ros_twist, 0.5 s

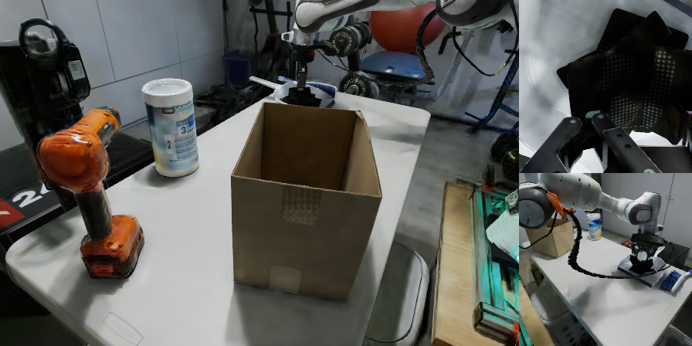R 706 -286 60, -1 2 -100, -43 90 2, 55. Camera 305 753 434, 39 -73 -56, -87 -49 3

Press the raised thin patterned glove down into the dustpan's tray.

twist: {linear: {x: -0.008, y: 0.018, z: -0.047}, angular: {x: -0.01, y: 0.00, z: 0.01}}
gripper: {position: 0.055}
